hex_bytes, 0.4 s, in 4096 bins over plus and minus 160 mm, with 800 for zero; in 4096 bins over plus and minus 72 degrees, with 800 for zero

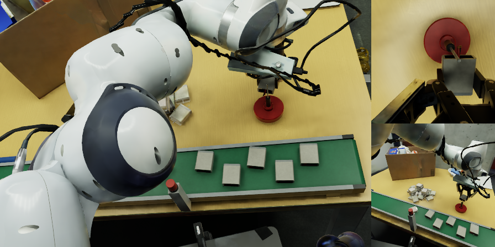R 37 790 584, -1 100 -2, -94 -1 34, 41. Camera 871, -19 84 52, 98 22 0

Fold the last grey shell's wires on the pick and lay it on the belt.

8427617FC7FD7F6800FD2
